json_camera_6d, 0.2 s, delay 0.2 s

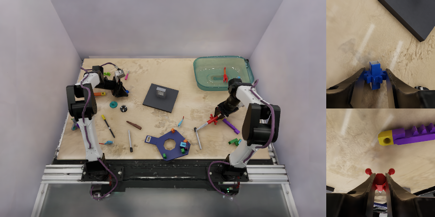R 298 47 1005, -8 49 87, 50 78 -39, 18. L -226 -98 1115, 83 8 55, 37 65 -66, 35. Camera 954, 0 -48 -87
{"right": {"position": [0.298, 0.047, 1.005], "rotation": [0.864, -0.402, 0.302, 0.497, 0.775, -0.390], "gripper": 0.018}, "left": {"position": [-0.226, -0.098, 1.115], "rotation": [0.412, -0.752, -0.514, 0.373, 0.654, -0.658], "gripper": 0.035}}

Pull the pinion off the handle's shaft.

{"right": {"position": [0.305, 0.060, 1.020], "rotation": [0.867, -0.406, 0.290, 0.496, 0.758, -0.424], "gripper": 0.000}, "left": {"position": [-0.226, -0.103, 1.116], "rotation": [0.336, -0.749, -0.571, 0.337, 0.662, -0.670], "gripper": 0.000}}
